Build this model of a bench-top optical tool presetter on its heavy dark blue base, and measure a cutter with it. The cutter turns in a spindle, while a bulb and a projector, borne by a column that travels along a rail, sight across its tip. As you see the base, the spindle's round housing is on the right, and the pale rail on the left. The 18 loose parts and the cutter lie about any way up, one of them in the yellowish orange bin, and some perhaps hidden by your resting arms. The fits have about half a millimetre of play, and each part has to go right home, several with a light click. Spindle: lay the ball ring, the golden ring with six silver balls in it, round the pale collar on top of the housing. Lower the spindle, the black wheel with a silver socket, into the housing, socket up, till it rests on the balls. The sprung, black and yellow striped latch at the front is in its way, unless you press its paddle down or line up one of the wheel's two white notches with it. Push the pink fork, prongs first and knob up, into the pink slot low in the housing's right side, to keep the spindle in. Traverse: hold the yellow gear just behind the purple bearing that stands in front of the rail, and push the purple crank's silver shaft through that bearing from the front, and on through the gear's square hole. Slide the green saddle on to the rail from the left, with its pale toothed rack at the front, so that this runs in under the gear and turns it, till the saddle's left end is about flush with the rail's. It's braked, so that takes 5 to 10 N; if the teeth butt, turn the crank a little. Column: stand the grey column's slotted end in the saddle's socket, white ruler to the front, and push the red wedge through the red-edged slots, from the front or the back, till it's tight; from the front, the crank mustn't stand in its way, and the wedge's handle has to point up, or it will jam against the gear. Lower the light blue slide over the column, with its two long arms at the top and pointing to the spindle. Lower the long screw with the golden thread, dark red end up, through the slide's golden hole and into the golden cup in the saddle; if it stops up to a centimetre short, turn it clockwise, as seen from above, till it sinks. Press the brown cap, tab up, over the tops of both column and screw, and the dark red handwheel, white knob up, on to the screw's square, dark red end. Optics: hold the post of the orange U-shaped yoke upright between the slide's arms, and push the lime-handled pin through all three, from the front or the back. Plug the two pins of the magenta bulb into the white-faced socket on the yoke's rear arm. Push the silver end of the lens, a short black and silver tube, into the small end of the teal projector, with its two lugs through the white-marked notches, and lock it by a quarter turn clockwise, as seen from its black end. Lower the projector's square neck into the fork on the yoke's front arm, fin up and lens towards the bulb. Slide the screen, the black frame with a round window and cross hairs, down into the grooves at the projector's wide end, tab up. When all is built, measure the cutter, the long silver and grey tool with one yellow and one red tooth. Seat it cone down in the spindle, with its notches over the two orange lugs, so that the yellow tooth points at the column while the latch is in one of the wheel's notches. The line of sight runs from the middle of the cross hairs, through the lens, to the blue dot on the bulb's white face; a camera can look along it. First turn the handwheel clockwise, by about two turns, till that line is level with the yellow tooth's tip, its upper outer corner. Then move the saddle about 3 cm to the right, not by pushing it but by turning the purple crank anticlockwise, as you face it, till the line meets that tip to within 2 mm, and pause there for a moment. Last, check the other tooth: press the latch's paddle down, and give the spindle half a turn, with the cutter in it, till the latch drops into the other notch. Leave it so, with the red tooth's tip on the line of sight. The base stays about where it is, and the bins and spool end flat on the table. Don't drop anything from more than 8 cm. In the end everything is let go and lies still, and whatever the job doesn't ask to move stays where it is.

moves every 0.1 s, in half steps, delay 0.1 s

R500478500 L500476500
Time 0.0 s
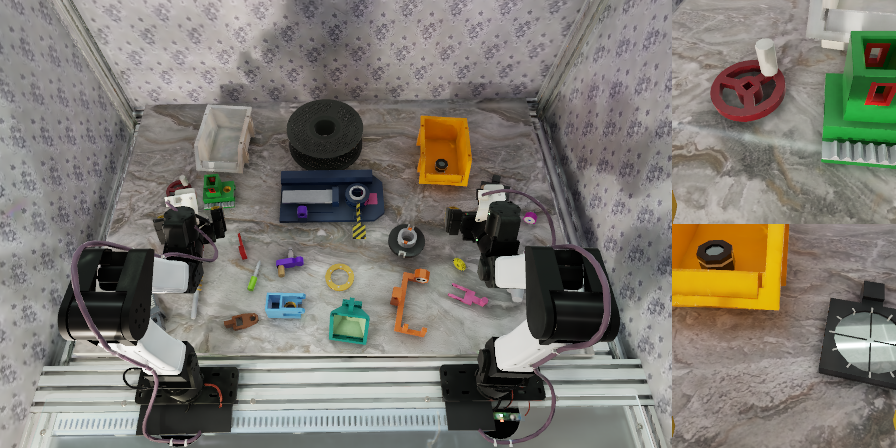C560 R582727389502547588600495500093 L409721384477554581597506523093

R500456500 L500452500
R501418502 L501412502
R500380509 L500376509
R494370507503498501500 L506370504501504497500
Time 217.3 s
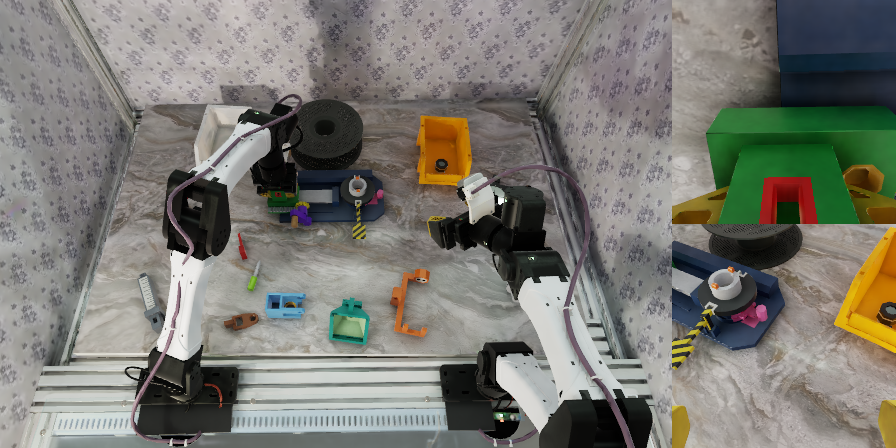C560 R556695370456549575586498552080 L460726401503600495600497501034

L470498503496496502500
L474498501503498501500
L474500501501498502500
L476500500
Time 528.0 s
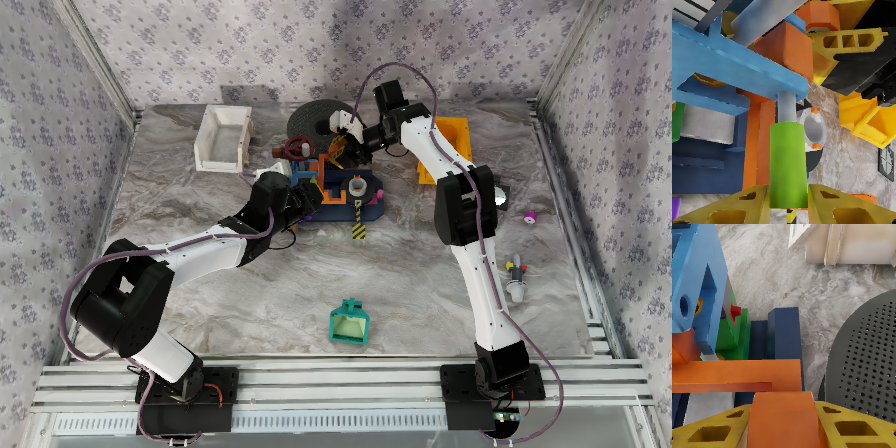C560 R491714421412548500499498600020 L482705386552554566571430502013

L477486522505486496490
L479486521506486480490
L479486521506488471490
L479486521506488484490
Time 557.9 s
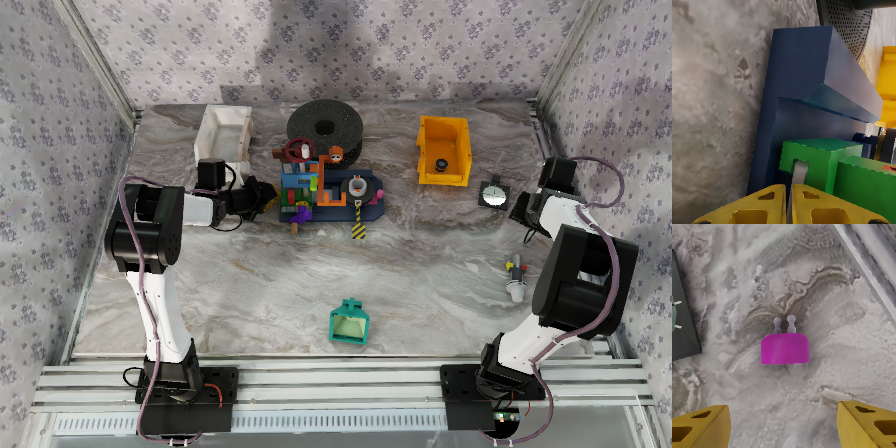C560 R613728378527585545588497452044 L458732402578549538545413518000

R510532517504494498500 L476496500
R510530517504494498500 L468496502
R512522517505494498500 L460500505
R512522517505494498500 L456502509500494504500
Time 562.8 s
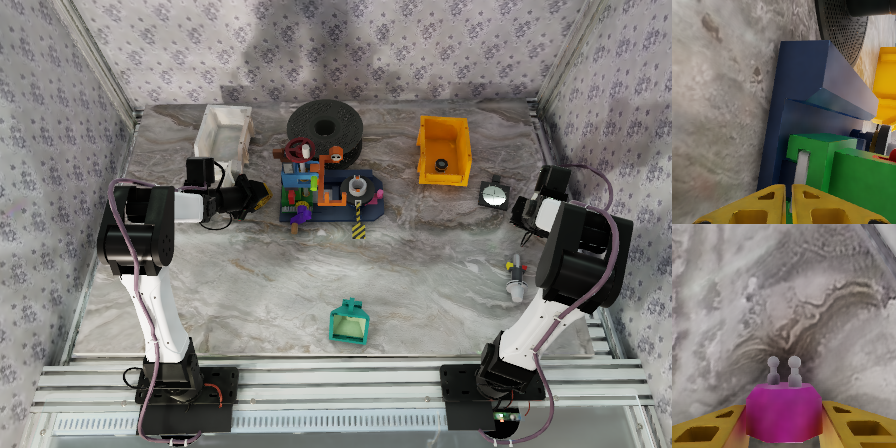C560 R616739384527584547589498454027 L453731402579549537546413518000

hold
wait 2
R499492498 L502490481510504507514
R499484498 L506478464517506512513
R499476498 L509464452528510518523
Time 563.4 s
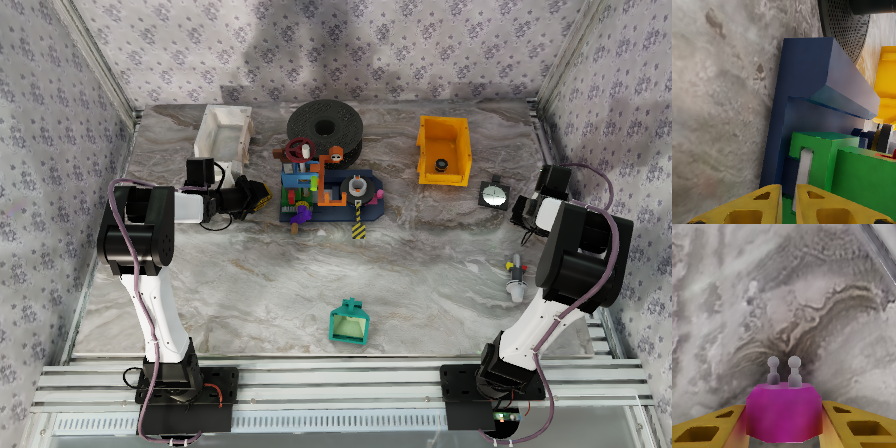C560 R616738384527584547589497454027 L453733399579550535546414520012

R498472496 L509434461541512523514
R498460496 L513418470553514529521
R498448496 L515420469556514532514
R480422500507498501490 L514424467557514533520
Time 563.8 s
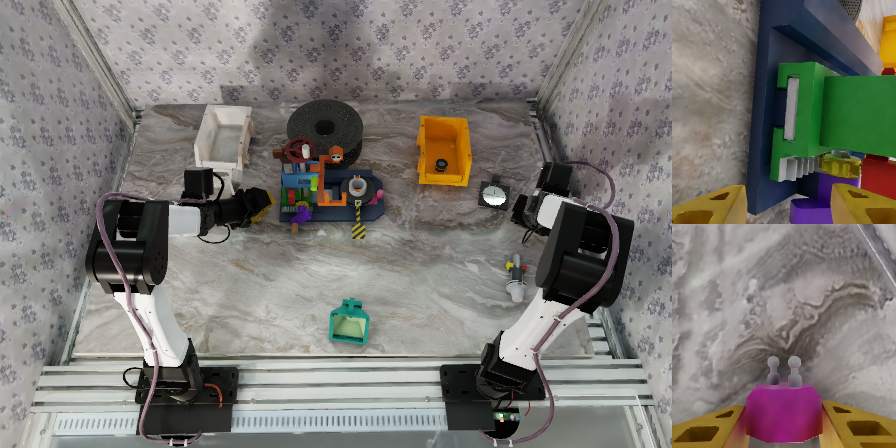C560 R616737383526586545589497454027 L455726391577552537554416505039

R462404504512496501490 L513424470557512533514
R435414508514492507490 L510428478554510532521
R412434509516492510490 L508434483551508530514
R397456510516490515490 L505442487547508527507
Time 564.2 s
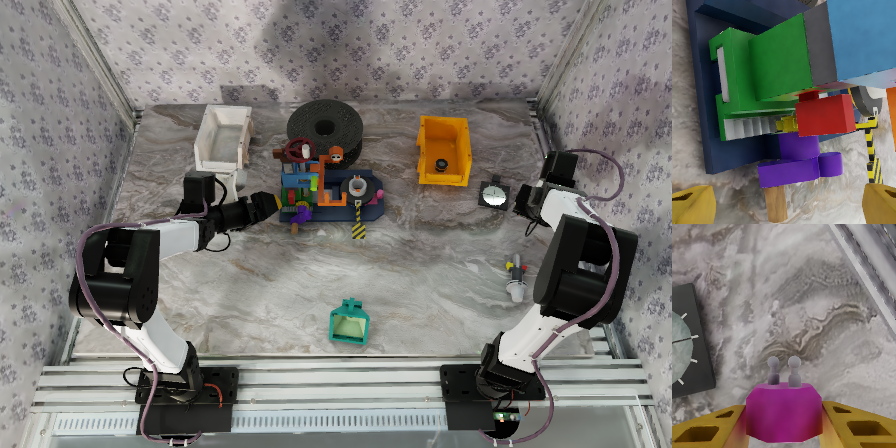C560 R610726386524583551590500457027 L457717385573553543564425484066

R424474502510496513490 L501458493536504521500
R426478496510496513490 L502456495536504521514
R420482493509496516490 L503452492539504522514
R401480495512494517490 L507446486541506523507
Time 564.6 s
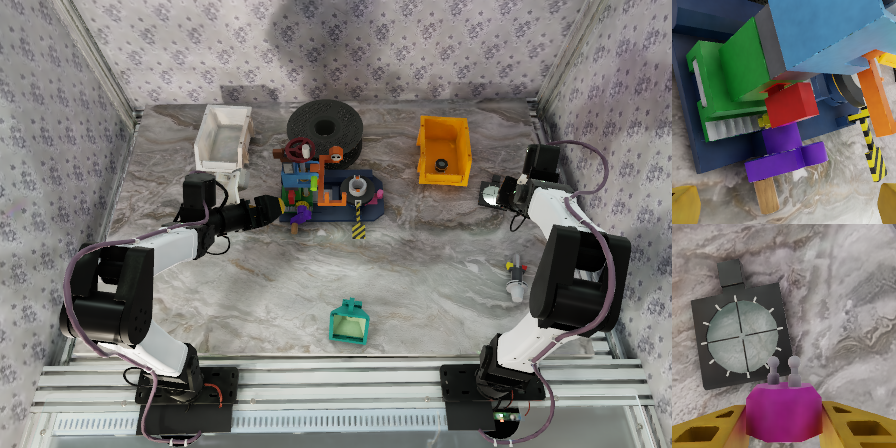C560 R599722389517581556592507462027 L458714383571553546568432473079

R422482494511496515490 L505452491535504519500
R425482495511496515490 L504452494535502519500
R424480497512496517490 L503456492534502522500
R404476502513494518490 L505452487539502522500
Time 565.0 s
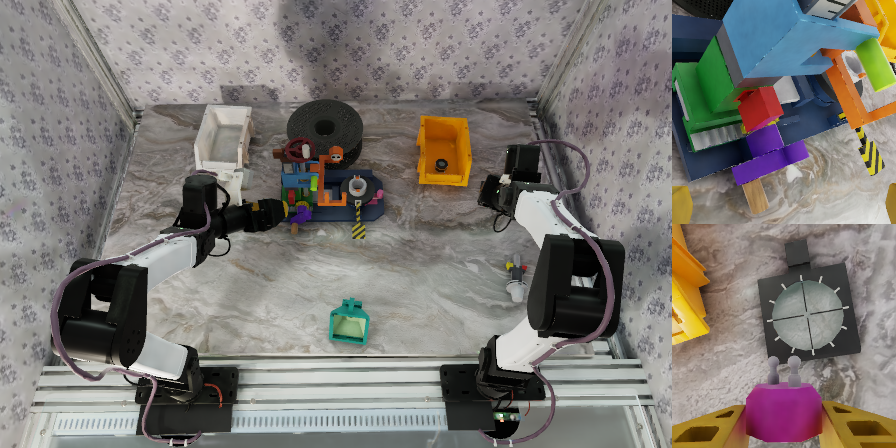C560 R588721389510580559593514466027 L460709381569552550572441463079

R424476502514496516490 L503456492532502518500
R427476503515496518490 L501458493532500518500
R425474504515496518490 L502458495533500520500
R407470507518492520490 L505450491539502522500
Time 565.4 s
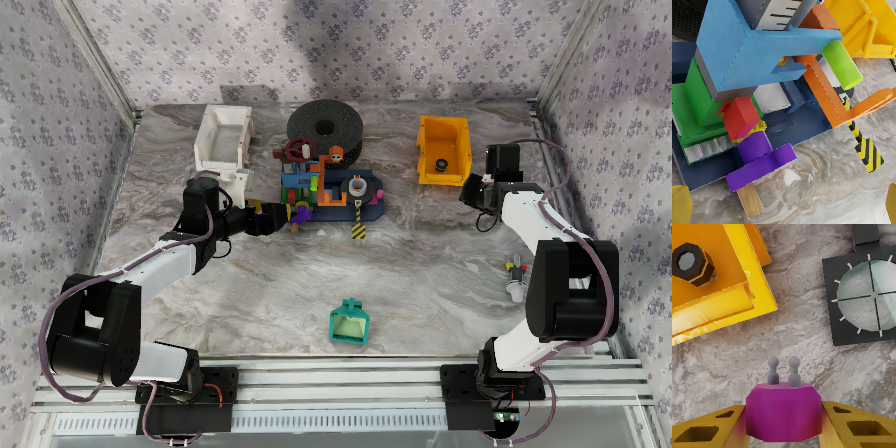C560 R576720390502580560593520470027 L461704379567551554574451454079

R425470508516494517490 L502456495532500518500
R425468510517494519490 L500456496532500518500
R422466511518496520490 L502458495533500520500
R404462515519492522490 L506452493538500520500
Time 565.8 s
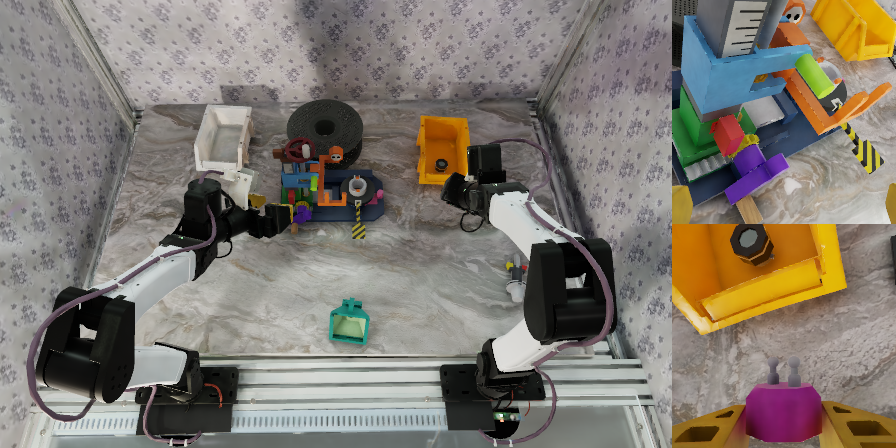C560 R565719391494578562593527475027 L463700378566549558575462447079

R423466515517494519490 L502458495532500516500
R425464519516494521490 L501458497532498518500
R420464523517494523490 L503454501535498519500
R400462526516490526490 L509446500540498521500
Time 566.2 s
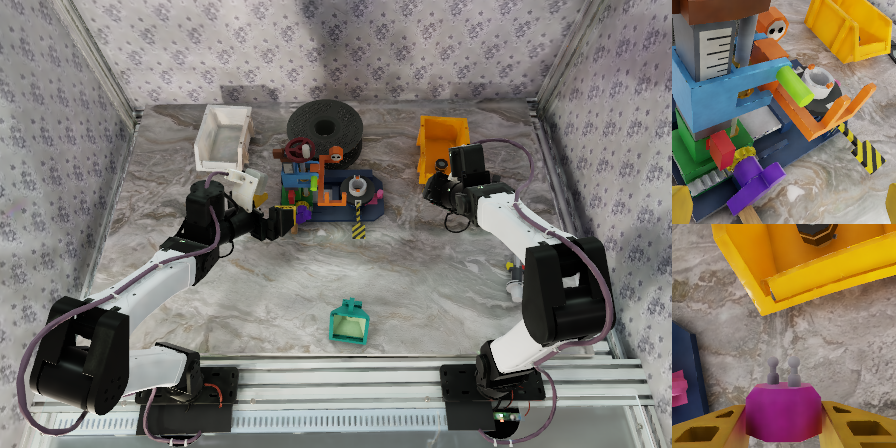C560 R552718392484576563592535481027 L465696377564547561576474440079

R417466525516492521490 L505450502535498515500
R417468525514492522490 L503448507535496515500
R414468524513492523490 L504446514537496514500
R398466527512488527490 L512438517542496514500
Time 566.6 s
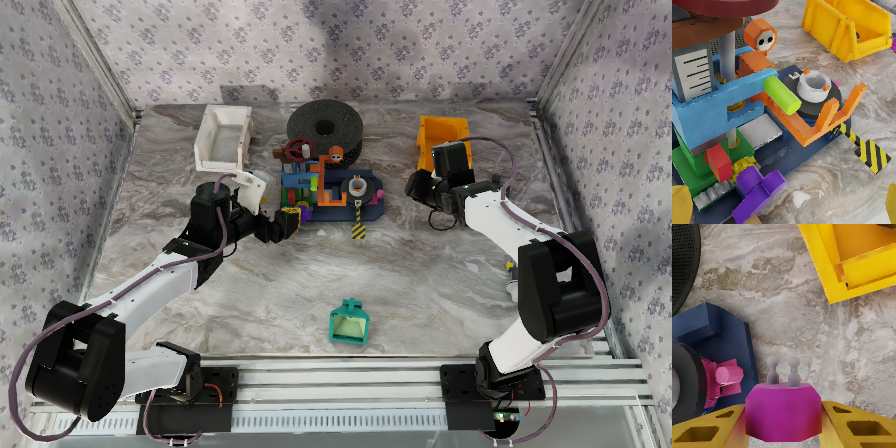C560 R542717394477574564590541485027 L467695376562547563576483437079

R416468523513492523490 L507436516537496509500
R417468520513492523490 L501438517533494505500
R411468521511490524490 L497442517528494503500
R394466524511486528490 L499444516524494500500
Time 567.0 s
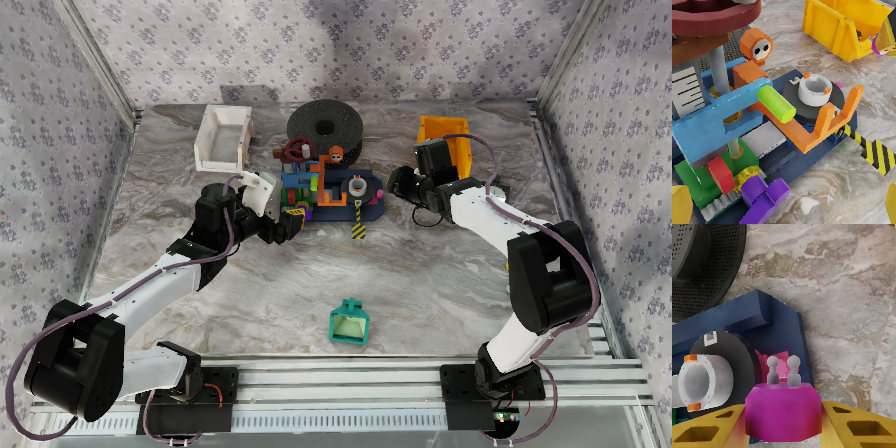C560 R531716395468571563587548490027 L469694376561546565576491435079

R414468519511490524490 L498444514524494500500
R413468517509490524490 L500444513523494498500
R409468517507488525490 L499448512521496497500
R391468521508486527490 L500454509516498497500
